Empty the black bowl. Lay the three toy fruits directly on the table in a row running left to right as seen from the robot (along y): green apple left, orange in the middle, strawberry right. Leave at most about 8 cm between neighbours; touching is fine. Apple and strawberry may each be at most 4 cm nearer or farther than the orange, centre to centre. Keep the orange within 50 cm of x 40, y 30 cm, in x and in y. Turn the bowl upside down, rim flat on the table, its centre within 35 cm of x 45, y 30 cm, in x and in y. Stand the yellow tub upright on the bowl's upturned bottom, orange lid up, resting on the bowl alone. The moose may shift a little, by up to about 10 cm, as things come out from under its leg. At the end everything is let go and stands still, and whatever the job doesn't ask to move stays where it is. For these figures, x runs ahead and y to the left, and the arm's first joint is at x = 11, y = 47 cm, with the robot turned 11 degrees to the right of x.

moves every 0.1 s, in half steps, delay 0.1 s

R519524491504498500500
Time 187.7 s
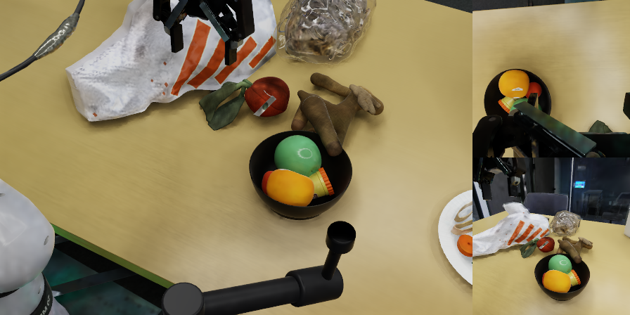C549 R487648427500596472414514550083e412569354

R541546481510496501500
R574586464518492503500
R600616448524488502500
R618636439528486502500
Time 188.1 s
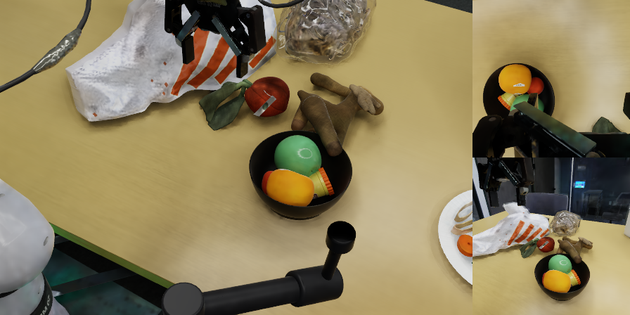C549 R493654426500598478414511549083e413569354

R622644437528484502500
R612636442526484502500
R603624450524484502500
R578596468518488503500
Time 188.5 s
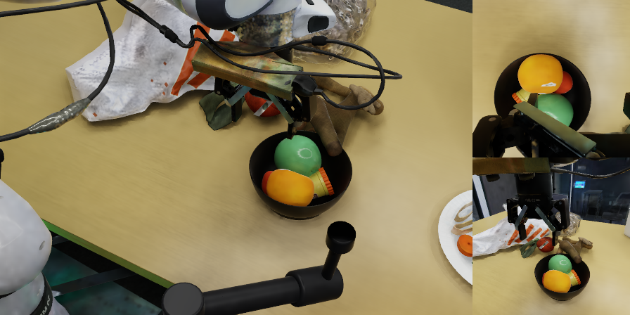C549 R511675416500600492411504545083e419569355

R559572482514490503500
R536540495510492501500
R520518502506494500500
R510504505
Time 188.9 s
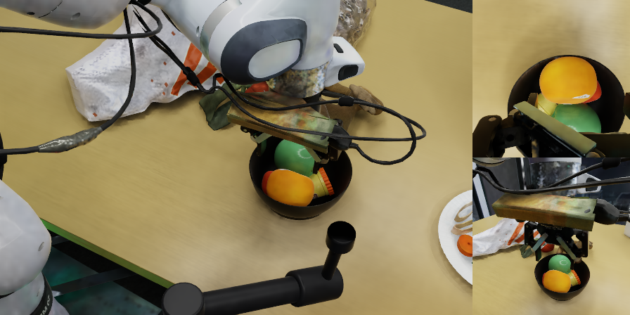C549 R519686412500600498409500541083e425568360

R506498506
R506496506
R504498506
R504498504
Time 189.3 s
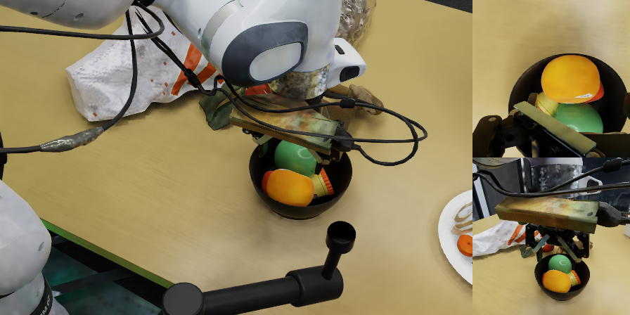C549 R520686412500600499408500540083e426568360

R504498502
R504498500
R504498500
R504498498
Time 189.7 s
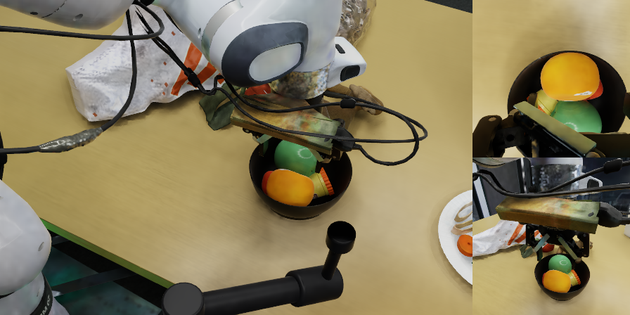C549 R520686413500600500408500540083e426568360

hold
hold
hold
hold
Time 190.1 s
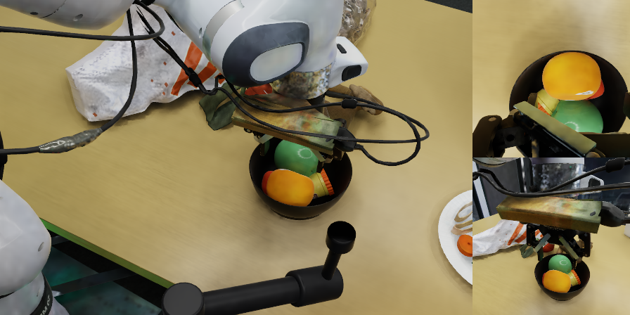C549 R520686412500600500408500540083e426568360

hold
R502524500500504502500
R504548502500508500500
R504572502500508500500
R502588500
R496582500
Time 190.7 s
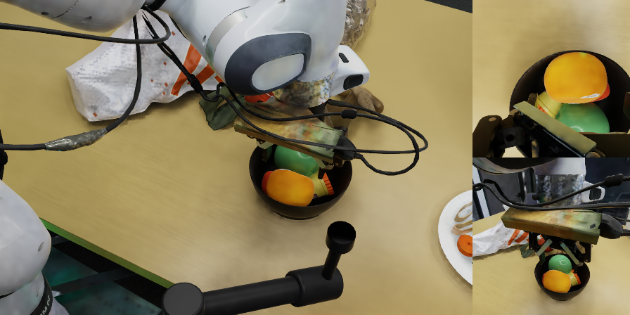C549 R521691413500600501409500542083e429569363

R494568500
R494550500
R494538502
R494524502
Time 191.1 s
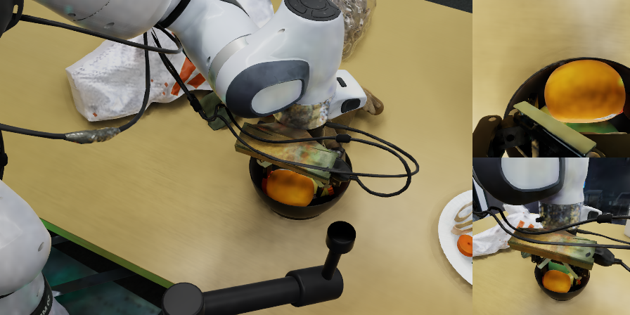C549 R522701412499600500410500543083e433570368

R492516503
R492508503
R490504503
R490504503
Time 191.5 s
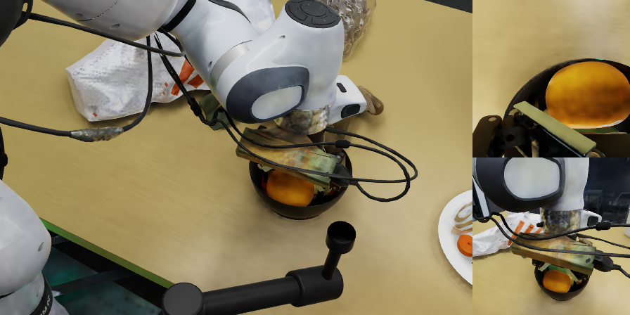C549 R522703412500600500410500543083e435570370

R490504503
R490504501502500500460
R492502503502500500460
R494500502500500500460
R496498502500500500460
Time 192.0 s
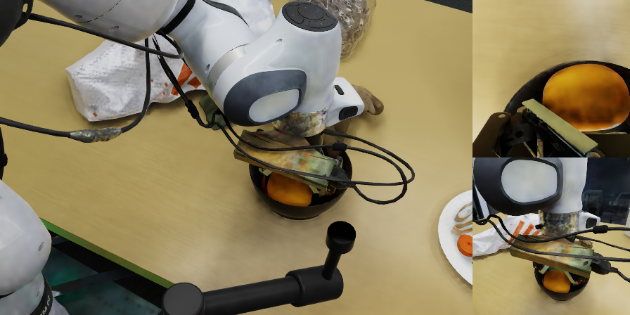C549 R521704412500600500410500543072e435570370

R496476500500500500460
R496454500500500500460
R488414503500500500460
R480380503
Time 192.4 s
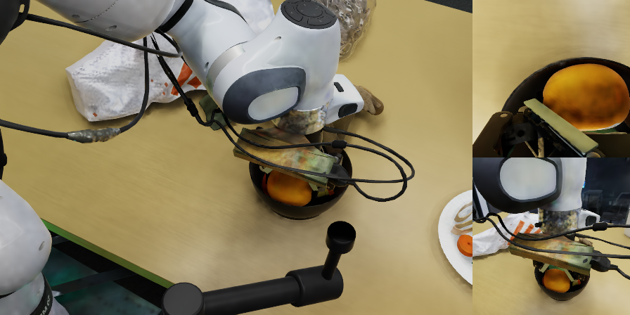C549 R521702413500600501410500543071e433570368

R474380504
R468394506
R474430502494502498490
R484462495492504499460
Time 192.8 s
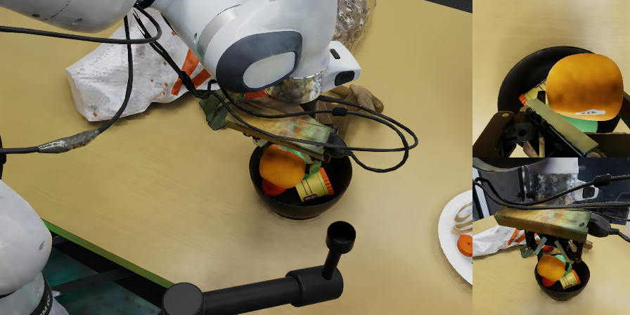C549 R518687415500600504409498542065e426568360

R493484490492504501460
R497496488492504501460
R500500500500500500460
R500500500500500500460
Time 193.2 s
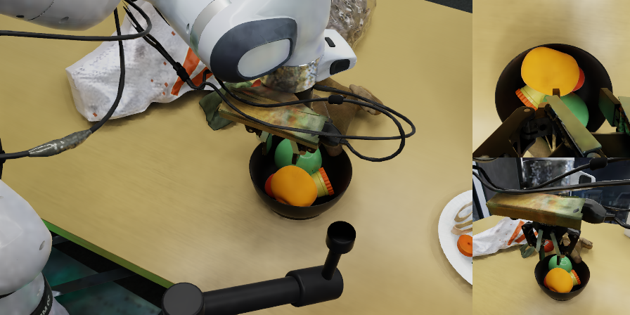C549 R516684416500600504409498542036e423568358

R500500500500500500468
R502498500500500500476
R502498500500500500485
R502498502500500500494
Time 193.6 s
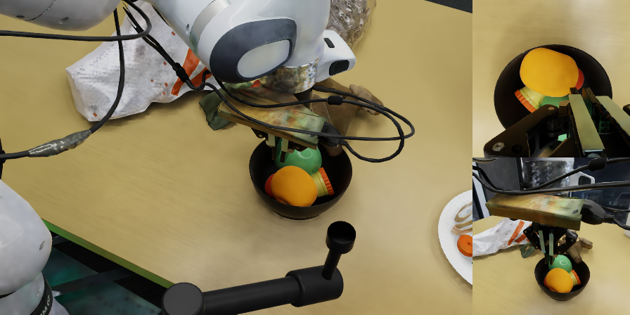C549 R516685416500600504409498541003e423568358

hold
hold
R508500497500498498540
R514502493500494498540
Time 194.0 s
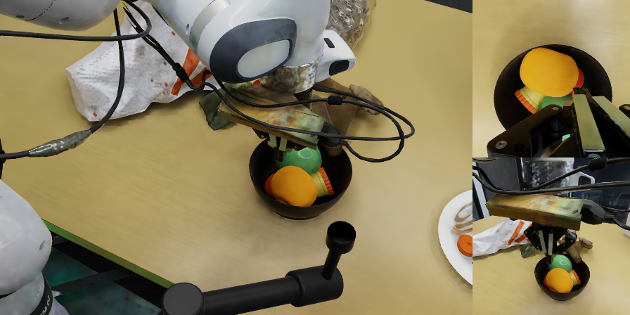C549 R516685416500600504409498541001e423568358

R517502489500492498540
R523504484500490498540
R525506482500490498540
R529508484498488496540
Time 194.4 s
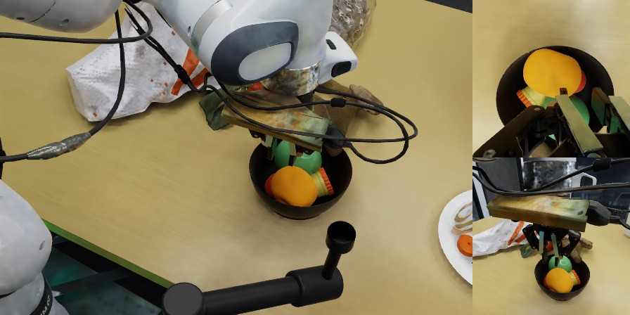C549 R517685415500600504408498539031e423568357

R529510484498488496540
R529512486498488496540
R529528486496490496532
R529542486496492498524
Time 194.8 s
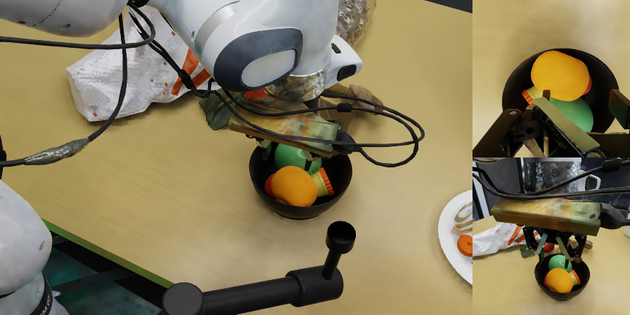C549 R519685413500600505406499534063e424569358

R523566490496494498515
R520582495496496498507
R512582499
R508572503
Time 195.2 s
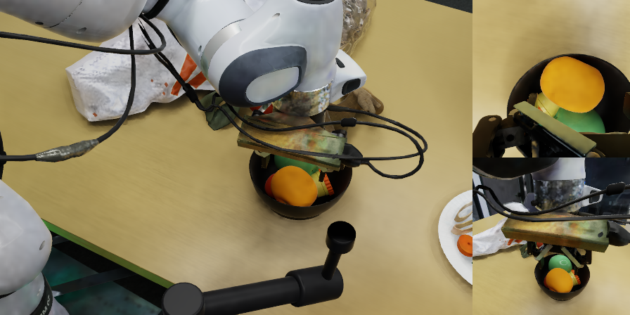C549 R521692411501600504405500532083e428569361

R508558503
R508548503
R508532501
R506522500
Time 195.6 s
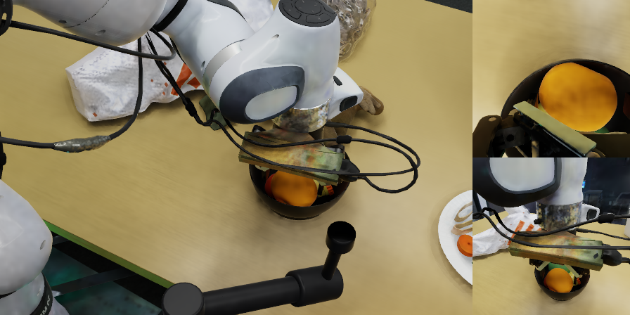C549 R521700412501600503405500532083e432569366

R506514500
R504510500
R504508502
R504508502
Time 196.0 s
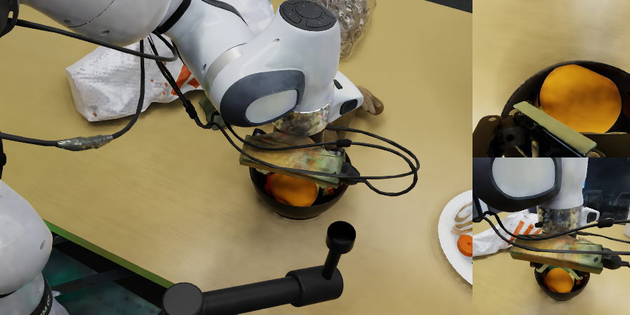C549 R522701412501600503405500532083e433569367

R504510500500498500460
R502508500500498500460
R502506500500500500460
R500504500500500500460
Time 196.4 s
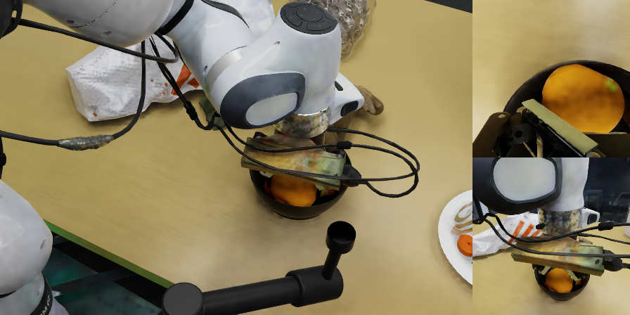C549 R522702412502600503405500531073e433570368

R500502500500500500460
R500502500500500500460
R500488500500500500460
R500476498
R500448498
R498422498
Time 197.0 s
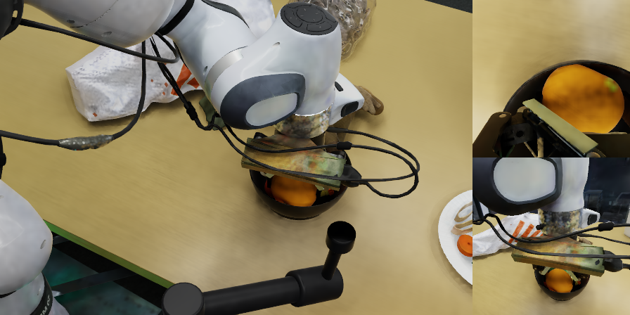C549 R522702412502600504405500531072e433569367

R486398501
R474382504
R466394505
R462410503
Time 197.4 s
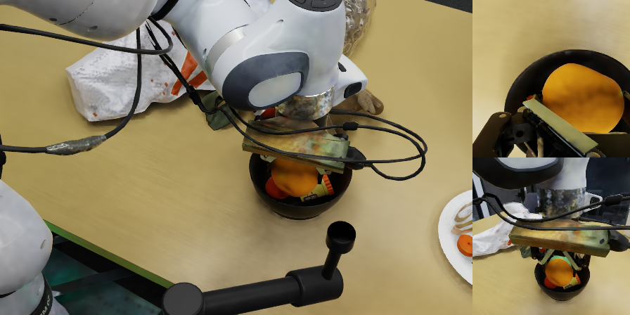C549 R522692414501600505405499530072e429569363

R472438496
R481460491494504500490
R487476487494504500490
R491484485494504500490
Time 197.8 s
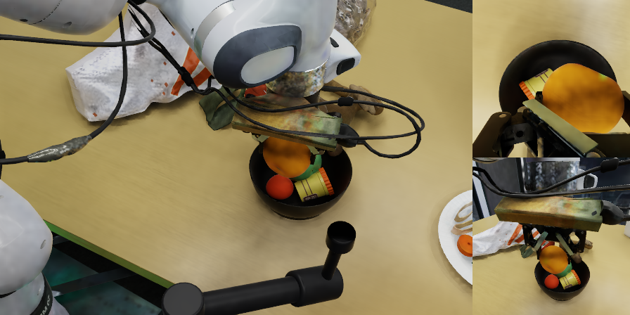C549 R519685415501600506404499529072e424569357

R493484486494504498490
R493484486494504498490
R493484488494504498490
R495484492
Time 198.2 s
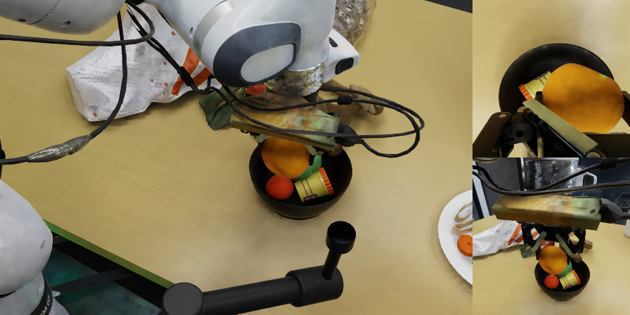C549 R518684414501600504405499530072e424569357

R498490494
R500496496
hold
R500504498
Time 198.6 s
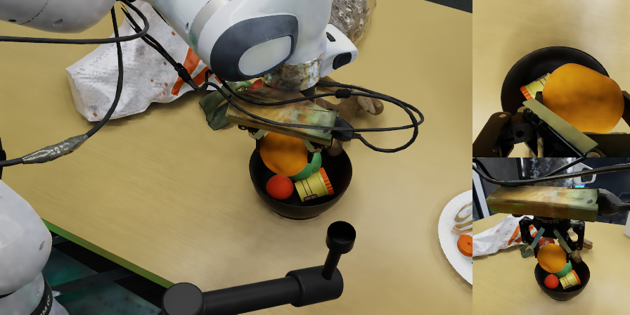C549 R517682414501600503405500532072e422569356

R500504500
R500504500
R500504500
R500504500
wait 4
R479504514502506496490
R456506525503514492490
R411508547507526485490
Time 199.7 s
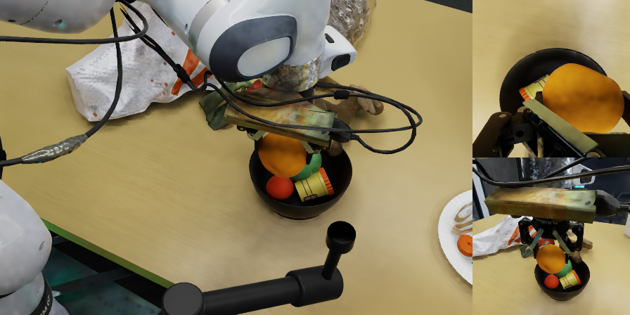C549 R516683414501600503406500533072e421569355

R372506562510536477490
R345504570514542473490
R331502569516544471490
R328500563518546469490
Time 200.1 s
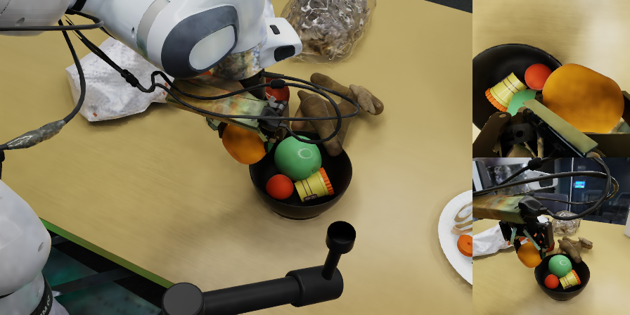C549 R500685424510599503413508548072e412569351

R334502559518548469490
R338502558518550469490
R340504562518550469490
R338504566518548471490
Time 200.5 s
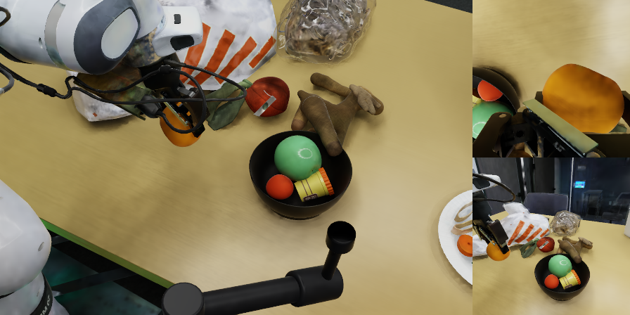C549 R474687435526596503428517567072e397573345

R339504570518548475490
R339506572518548477490
R339506572516550479490
R337506576514550479490
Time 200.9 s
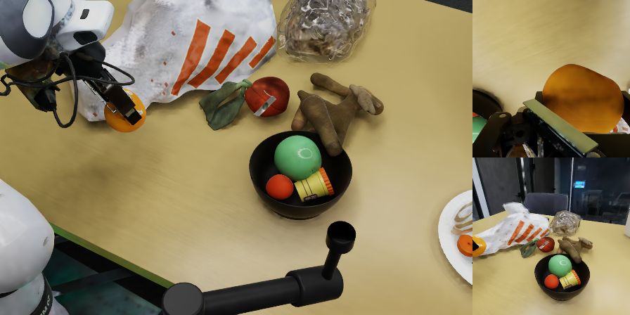C549 R451688445543590503449522583072e388577343

R334508581513550481490
R353534575509542489490
R377558567506534498490
R410582551500522504490
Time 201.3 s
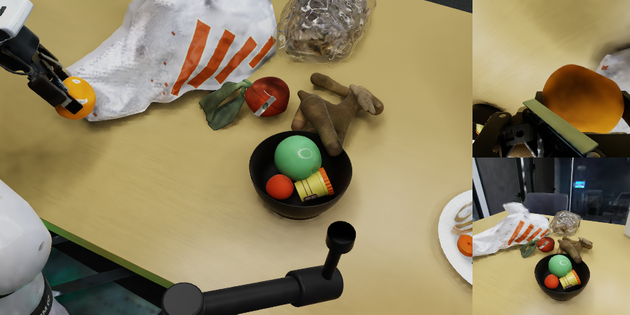C549 R428691454556583500470520593072e382578351

R435594541497514508490
R456582529497510510490
R464566527499506512490
R474548522501504512490e545486569
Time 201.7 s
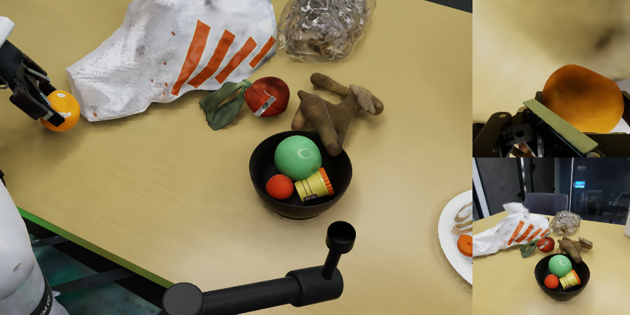C549 R420703458558582496477521595072e383575367

R479536520501502510490e536490553
R483522515503502508490
R485512513503502508490
R485504513502500506514
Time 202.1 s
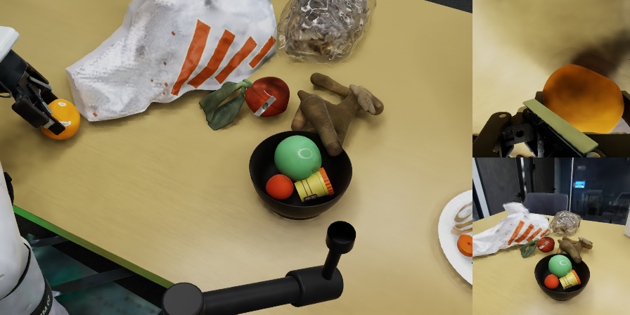C549 R419708459556583494478521595072e386574374

R485500513502500506511
R485500513502500506511
R487500513502500506507
R489500511
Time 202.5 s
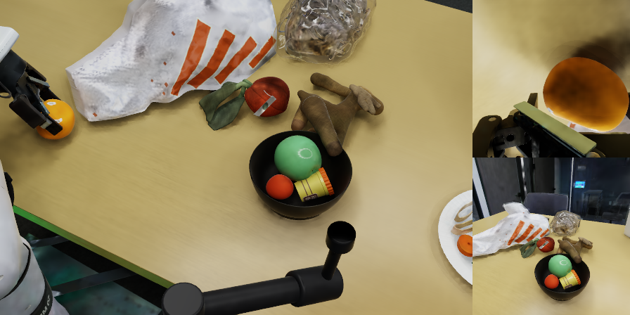C549 R418709460555583495478520595083e387574374

R494500506
hold
hold
hold
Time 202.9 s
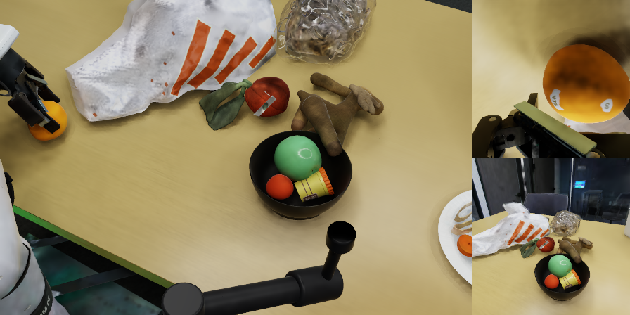C549 R417709461553585495478519596083e389574375

hold
hold
R486474501
R470450502
R458400501
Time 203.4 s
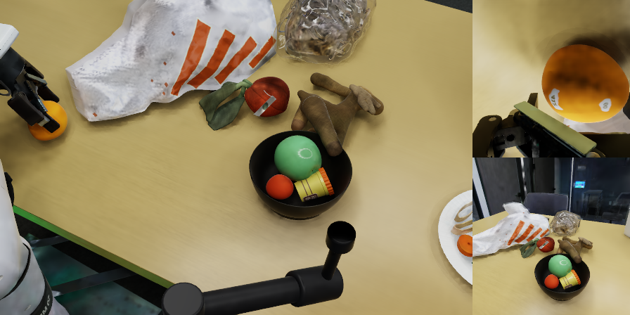C549 R417708461553585496477519596083e389574374

R452360498
R507368483494484504500
R564390471491468511500
R625432455489456515500
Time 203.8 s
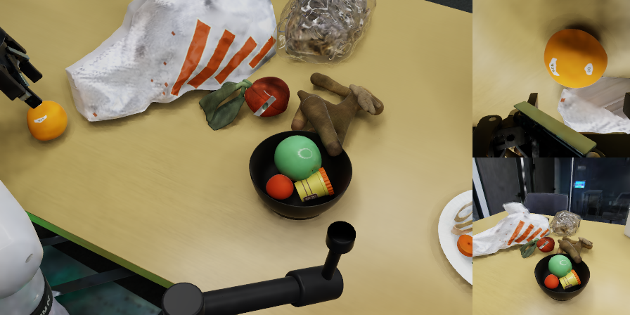C549 R413693463552585497475519595083e390573364

R658466440487450519500
R668490437488444523500
R664502436488442525500
R658502440488440525500
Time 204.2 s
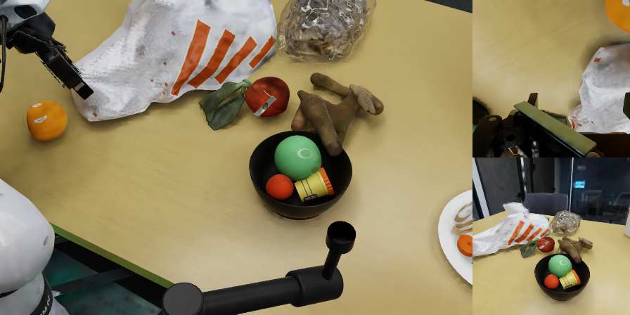C549 R437687457545590501452523585083e392573352

R654502444490440525500
R655500448490438523500
R659500452490438523500
R661502454490438523500
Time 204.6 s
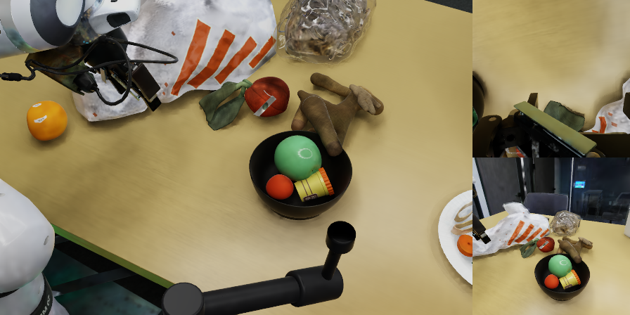C549 R462687448532595505428521567083e398572349

R661506460488440525500
R664506466488440525500
R670506471486440525500
R672508473486440525500
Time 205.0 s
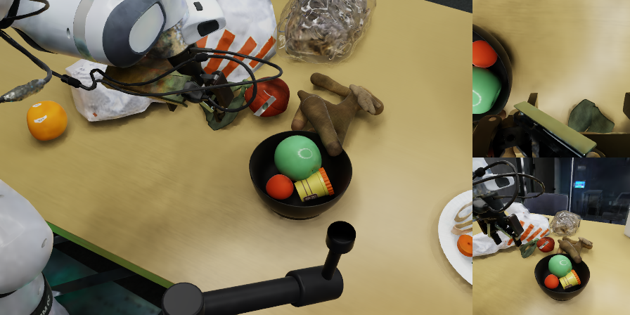C549 R487687439520598507411515543083e409570352

R670508473484440527500
R653508481486446525500
R636506490488450523500
R598504501491462519500
